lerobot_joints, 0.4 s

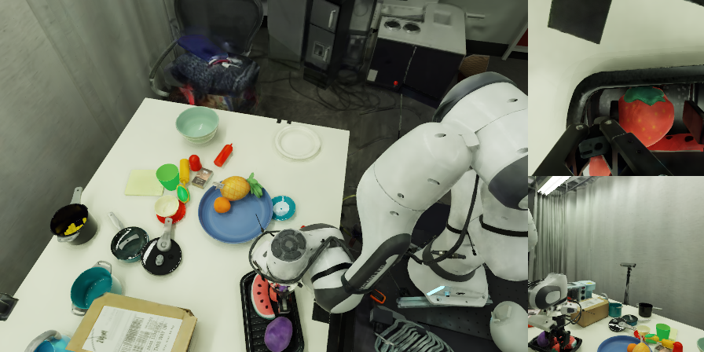R joints 19 13 3 -145 -5 159 9, 424 181 30, 0 -1 -100, -32 95 -1, 62. Camera 403 452 975, 15 -57 -81, -97 -25 0
{"j1.pos": 19.1, "j2.pos": 13.5, "j3.pos": 3.4, "j4.pos": -144.7, "j5.pos": -4.9, "j6.pos": 159.2, "j7.pos": 8.7, "grip.pos": 71}

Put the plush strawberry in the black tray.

{"j1.pos": 19.0, "j2.pos": 13.2, "j3.pos": 3.6, "j4.pos": -144.7, "j5.pos": -4.8, "j6.pos": 159.0, "j7.pos": 8.9, "grip.pos": 71}
